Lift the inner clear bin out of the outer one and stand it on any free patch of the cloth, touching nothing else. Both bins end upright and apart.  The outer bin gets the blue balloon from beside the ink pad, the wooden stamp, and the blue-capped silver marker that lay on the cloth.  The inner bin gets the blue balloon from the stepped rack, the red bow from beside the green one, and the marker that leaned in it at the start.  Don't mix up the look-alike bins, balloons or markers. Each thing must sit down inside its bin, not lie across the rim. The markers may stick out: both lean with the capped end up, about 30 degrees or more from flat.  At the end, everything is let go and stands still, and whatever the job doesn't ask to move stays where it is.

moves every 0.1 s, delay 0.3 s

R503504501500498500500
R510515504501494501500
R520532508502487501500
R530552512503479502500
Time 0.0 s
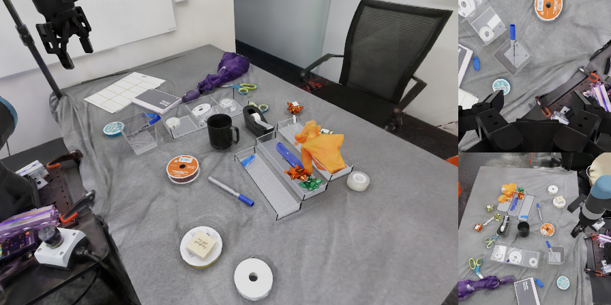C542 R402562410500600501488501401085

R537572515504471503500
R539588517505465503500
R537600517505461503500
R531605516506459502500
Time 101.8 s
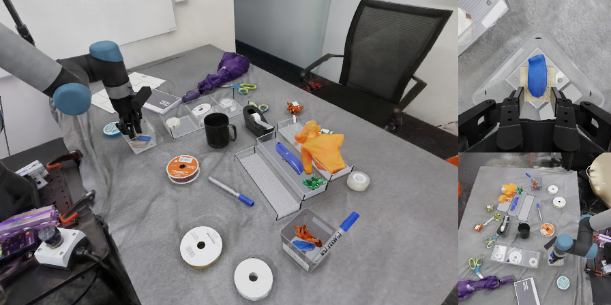C542 R409638431500600500483500401035

R500482500
R501477500
R502475500
R502473500
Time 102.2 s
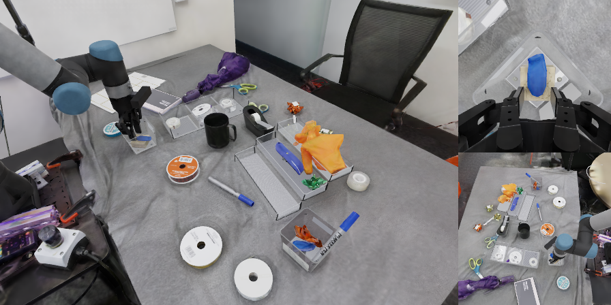C542 R409637431499600500483500401035

R502473501
R502473501501500499492
R501473501501500499492
R501478501501500499492
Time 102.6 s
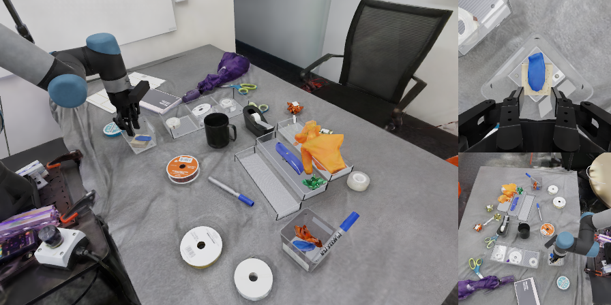C542 R409632431499600500483499401035

R501484501
R501490501
R502494501
R502496501
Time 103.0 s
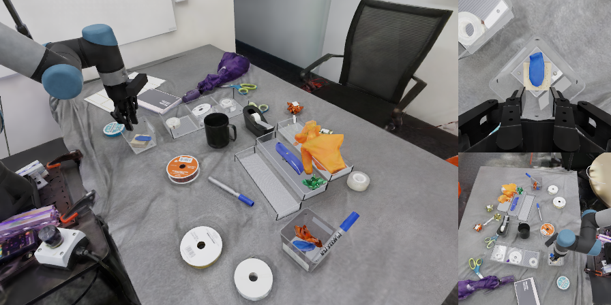C542 R409626431499600500483500401029

R502497500
R501498500
hold
hold
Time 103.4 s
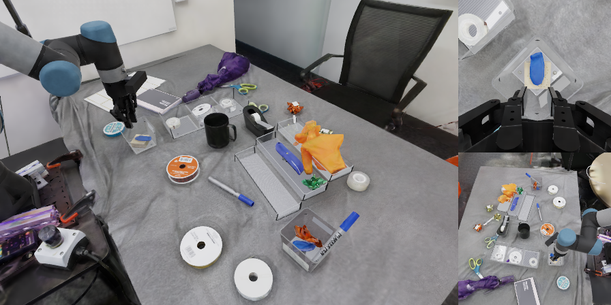C542 R409624431500600500483500401027

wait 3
R512500498499501500500
R544499491499506500500
R590499477500512500500
R640501452500520500500
R623502455500518501500
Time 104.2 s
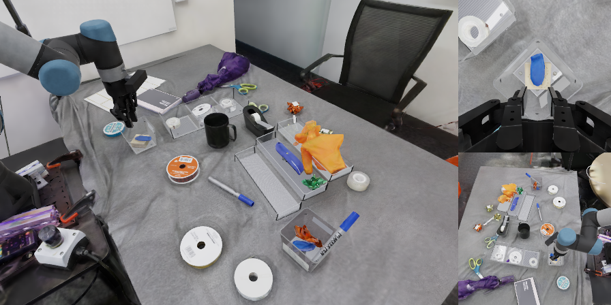C542 R410624431500600500483500401027

R593503462500514501500
R613508439500517501500
R639515406500522501500
R620515415500519501500
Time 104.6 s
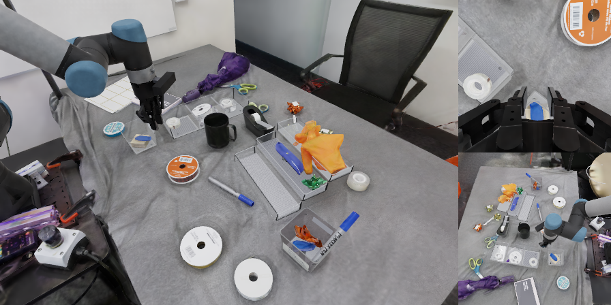C542 R436623424500600500471500404027

R590513431500514500500
R597519408500517500500
R570516429500512500500
R585523400500516501500
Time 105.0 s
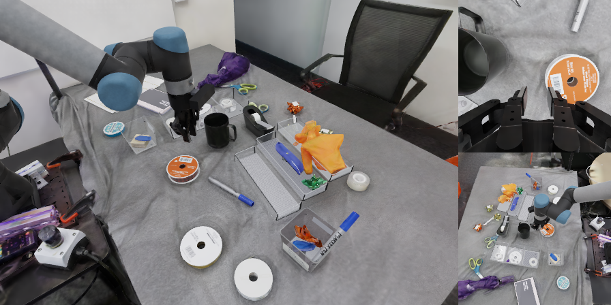C542 R464625407500600500457500410027

R564519421500513501500
R565522408500514501500
R552520419500512501500
R537516439500509501500
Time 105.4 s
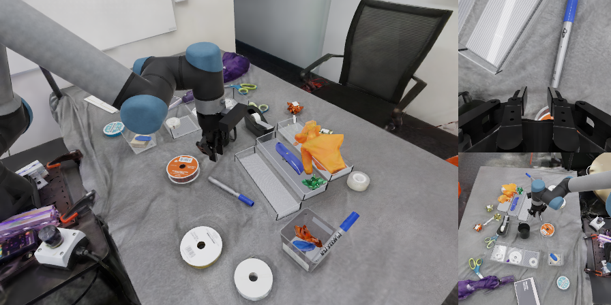C542 R484629388501600500446501416027

R523512459500506501500
R512508478
R505506489
R502505495
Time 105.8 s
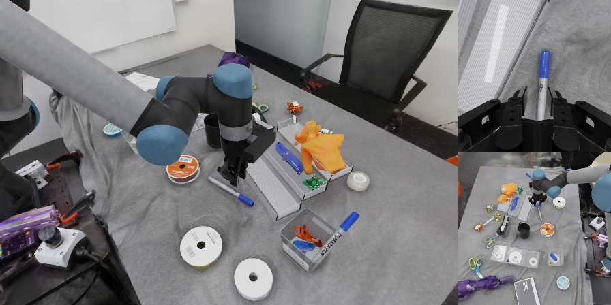C542 R498632369500600500438500422027

R500504498
R499502500
R499501501
R499500502
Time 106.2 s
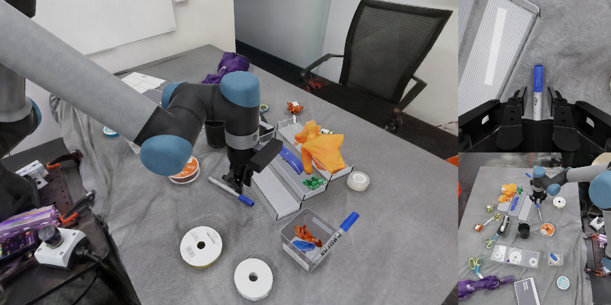C542 R500634365500600500436500423027

R499499502
R499499502
R499499502
R499499502
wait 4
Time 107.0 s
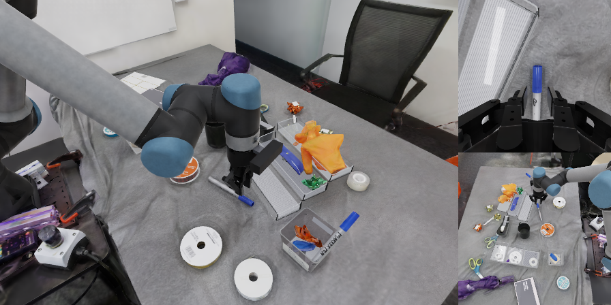C542 R500635365499600500436500423027

hold
hold
hold
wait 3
R497505502500500500509
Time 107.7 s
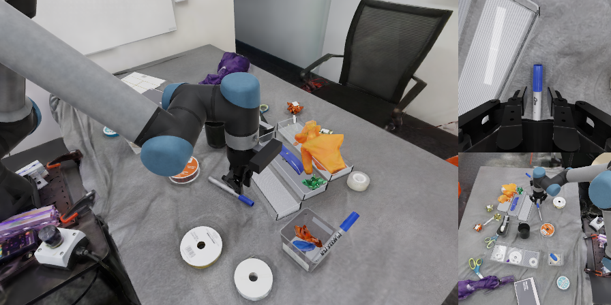C542 R499634365499600500436500423027

R494510504500501500509
R493511505500502500509
R494510504500501500509
R496507503
R497505502
R498504501
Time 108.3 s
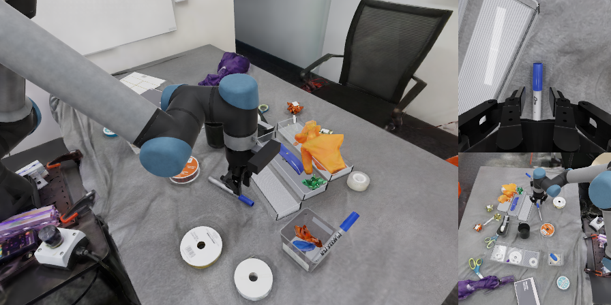C542 R499635365500600500436500423034

R499510501
R499515501
R499520500
R499524500
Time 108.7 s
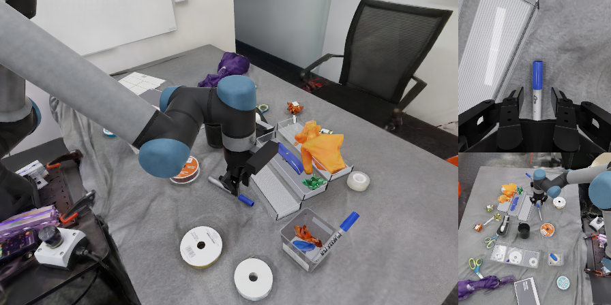C542 R498636366500600500436500424036

R499526500
R500524500
R500519500
R500514500
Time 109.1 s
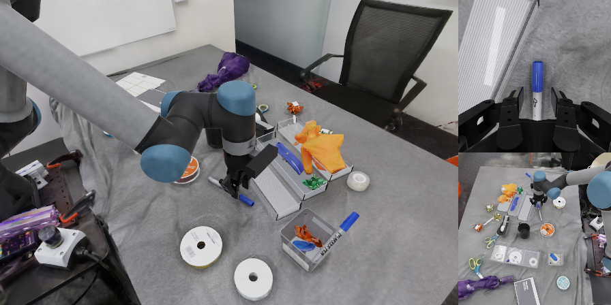C542 R498640366500600500436500424036

R499509500
R499506500
R499504500
R499503500
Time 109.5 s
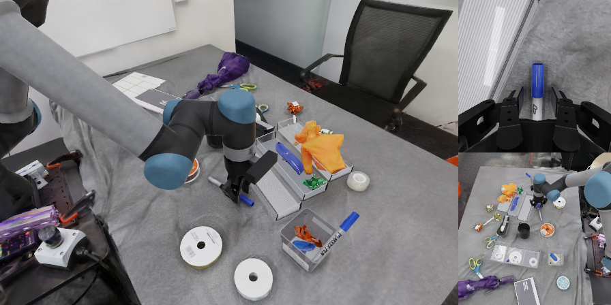C542 R498644366500600500436500424036

R499503500500500500464
R500502500500500500464
R500501500500500500464
hold
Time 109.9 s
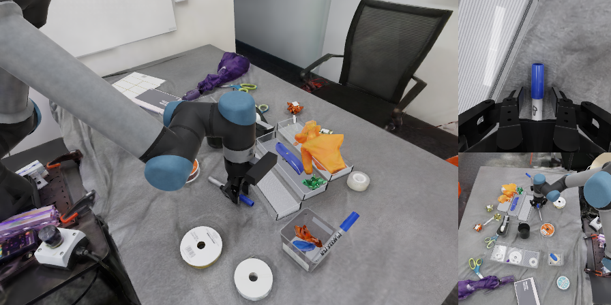C542 R498645366500600500436500424036

R500500500500500500473
R500499500500500500484
R500499500500500500484
R500499500500500500484
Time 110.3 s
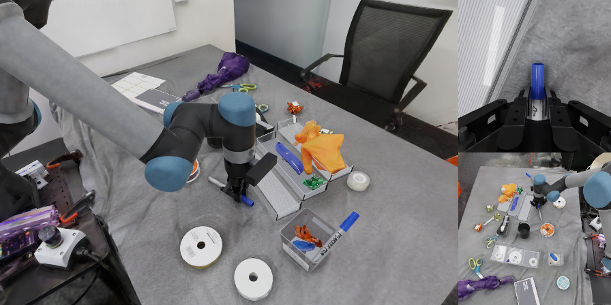C542 R498646366500600500436500424015

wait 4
R500494500
R500488500
R500482500
R501477500
R502477500
R502475500
R502474500
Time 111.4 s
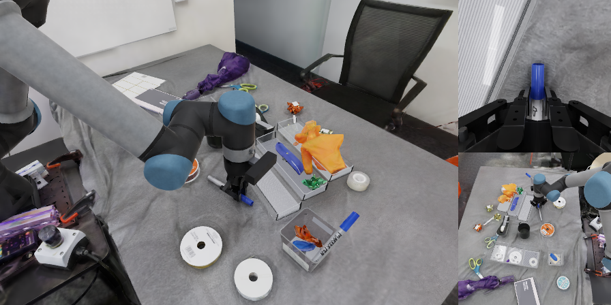C542 R497644366499600500436500424016

R502473500
R502472500
R502474500
R502480500
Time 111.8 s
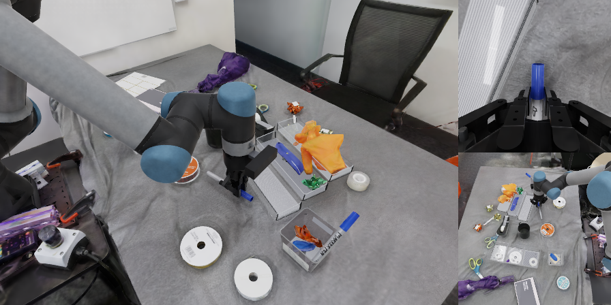C542 R497639366499600500436500424016

R502486500
R502491500
R502494500
R502495500
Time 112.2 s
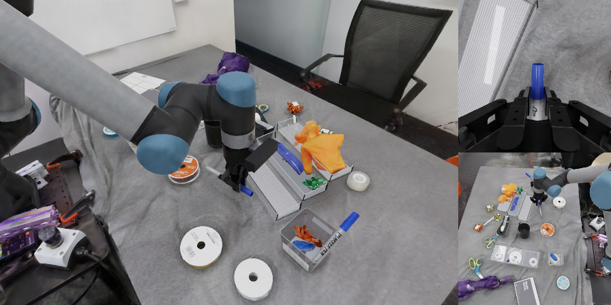C542 R497634366499600500436500424016

R502497500
hold
hold
hold
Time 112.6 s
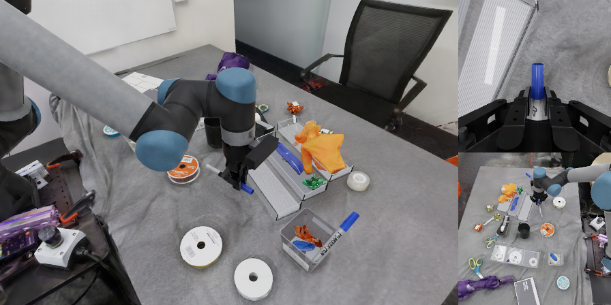C542 R498632366500600500436500424016

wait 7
R498500503500499499490
R494496514500495496490
R487489531500488492490
R478480551501480487490
R466471571501472482490
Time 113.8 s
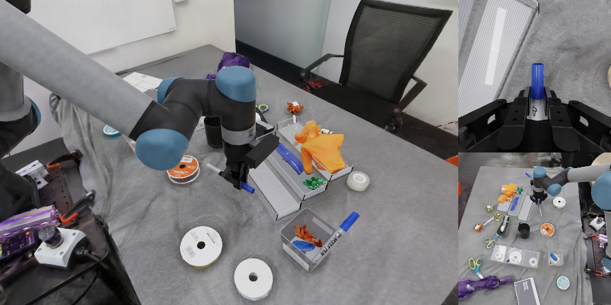C542 R498632366500600500436500423016

R453464587501464477490
R437457599500458473490
R447465579500466478490
R435462582499463476490
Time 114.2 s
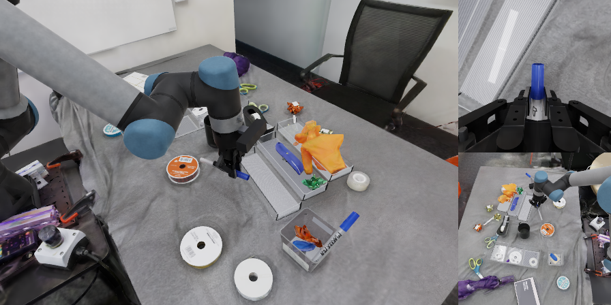C542 R493628377509600501448506415016

R422461583498461473490
R406457587498456470490
R421465568498465475490
R412465565498464474490
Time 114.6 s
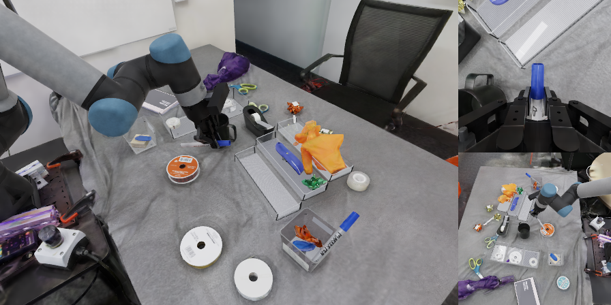C542 R480619398528596507478514403016

R407466559497465474490
R401467556497464473490
R402469550497466474490
R412474540497471477490
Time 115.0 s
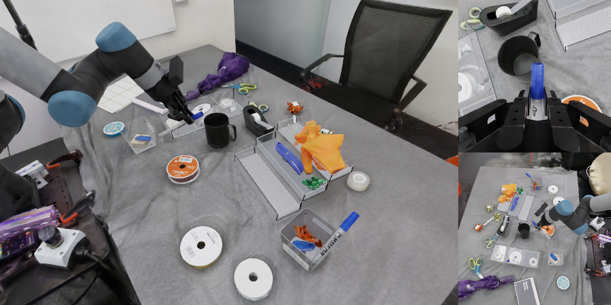C542 R460611417545588518513513402016

R432480528498478482490
R454487517499486488490
R473492509499491493490
R485496504500495496490
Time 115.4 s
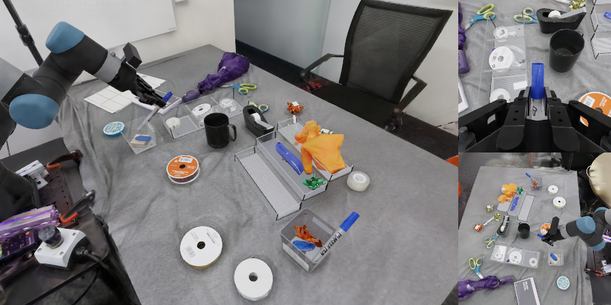C542 R438603429556578530542505409016

R493498502
R496499501
R498499500
hold
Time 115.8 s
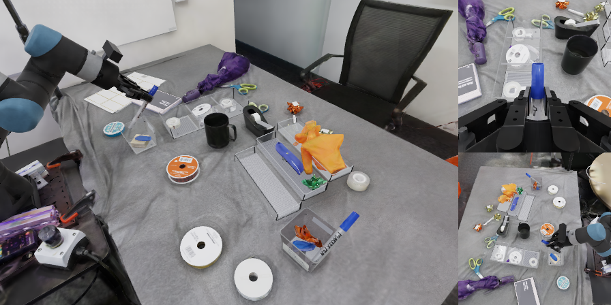C542 R429601432558574534550501413016

hold
hold
hold
hold
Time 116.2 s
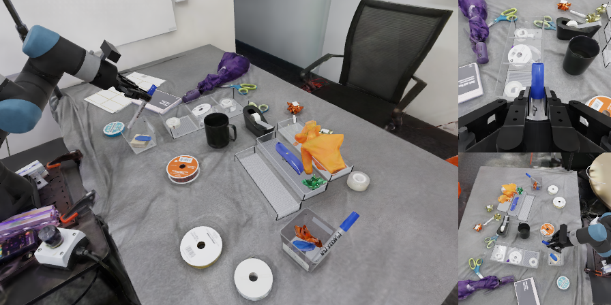C542 R428601432559573535551500414016

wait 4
R501504500
R503512501
R504525501
R505538502
R503549501
R501555501
R497556500
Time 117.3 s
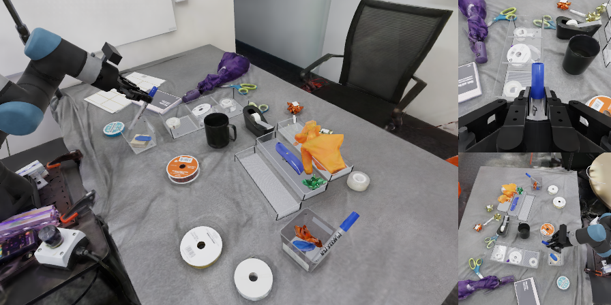C542 R429603432559573535551500414016

R495551499
R494540499
R494527499
R496516500
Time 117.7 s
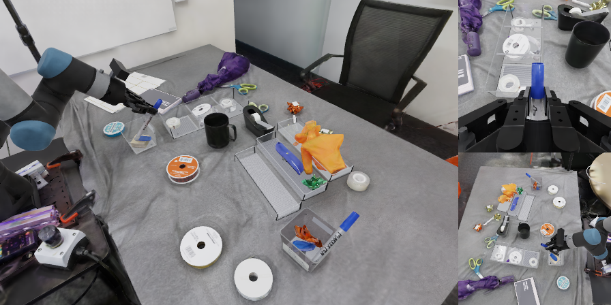C542 R430615432559573535551500414016

R497509500
R498504500
R498502500
R498502500
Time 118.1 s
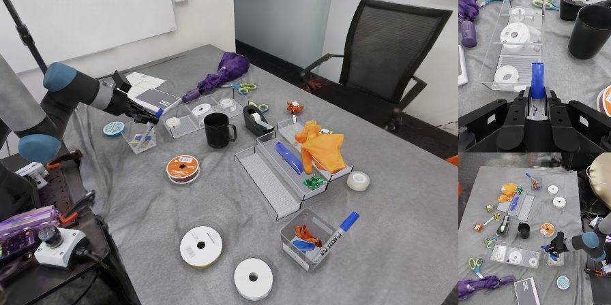C542 R429623432559573535551500414016

hold
R499501500500500501518
R500501501500500500518
R500501501500500500518
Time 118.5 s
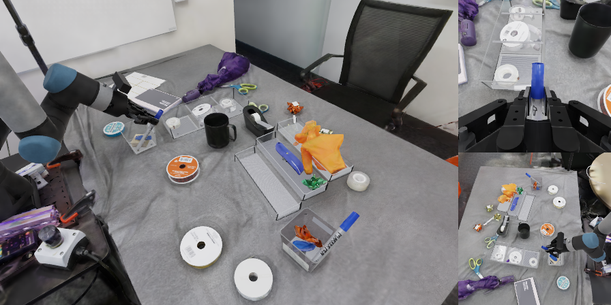C542 R429623432559573535551500414016

R500500501500500500518
R500500501500500500517
hold
R497495498
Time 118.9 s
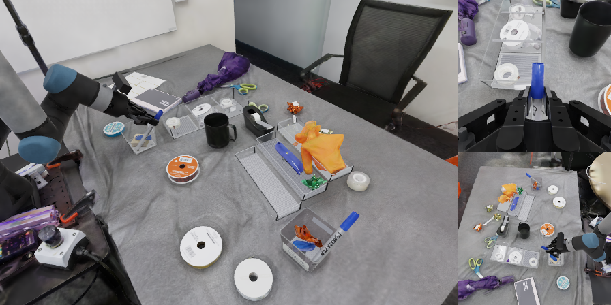C542 R428624432559573535551500414025

R493491496
R490486494
R488484492
R487482491
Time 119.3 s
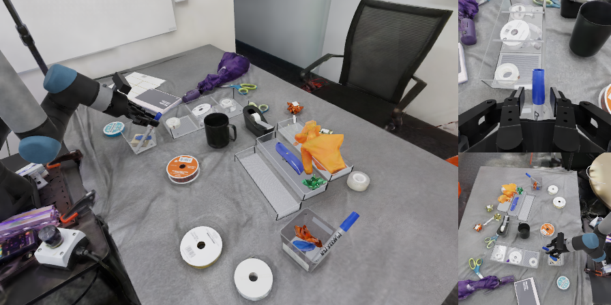C542 R428624432558573535551500414034

R487481491500500500540
R488480491500500500540
R488479492500500500540
R489478492500500500540
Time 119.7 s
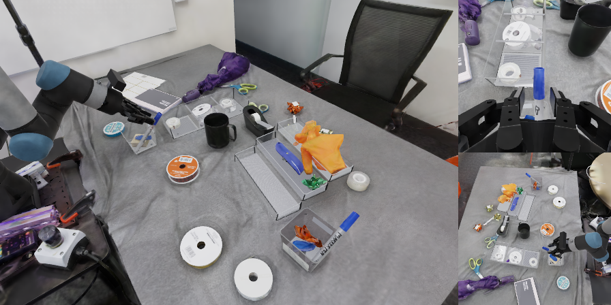C542 R426620431558573535551500414034

R489478492500500500540
R489478492500500500527
R489478492500500500512
R492483494500501500511
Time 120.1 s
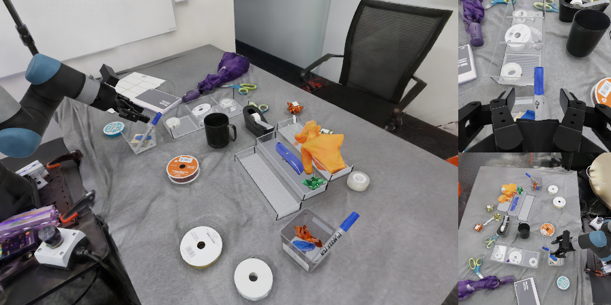C542 R423615429558573535551500414065

R494488496500501500506
R497493497
R498497498
R499499498
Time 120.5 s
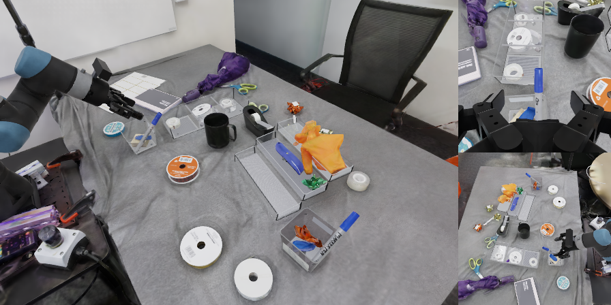C542 R420610428558573535551501414084

hold
hold
hold
hold
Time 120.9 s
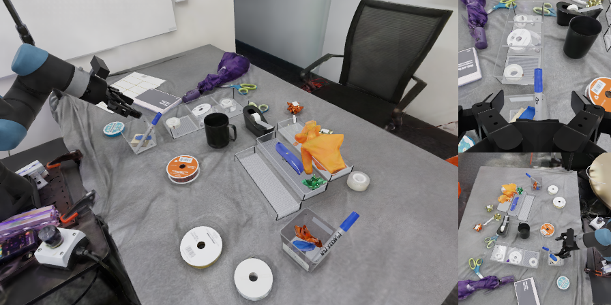C542 R420609427559573535551501414084

hold
hold
hold
hold
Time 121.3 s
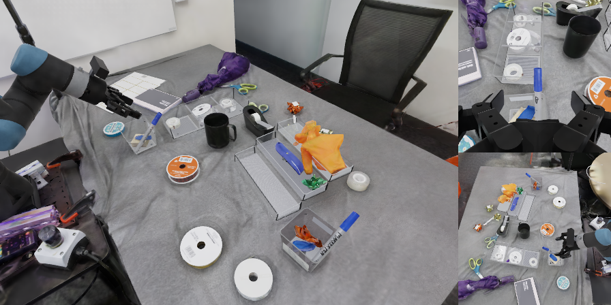C542 R420609427559573535550501414084

hold
hold
hold
hold
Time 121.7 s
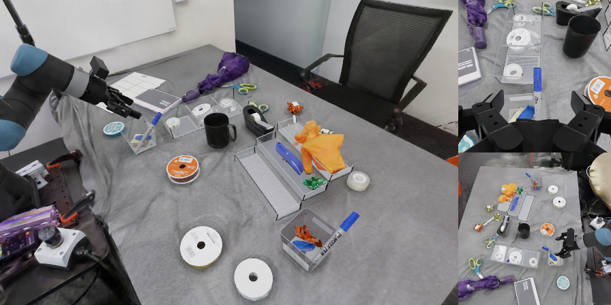C542 R420609427559573535550501414084

hold
hold
hold
hold
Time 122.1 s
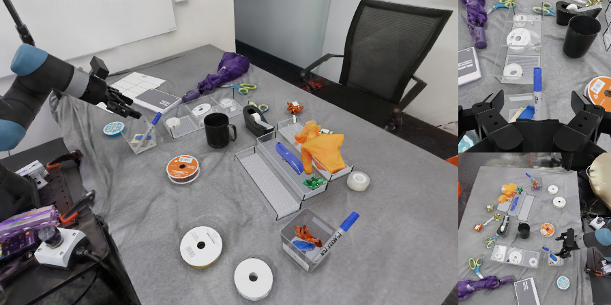C542 R420609427559573535550501414084

done
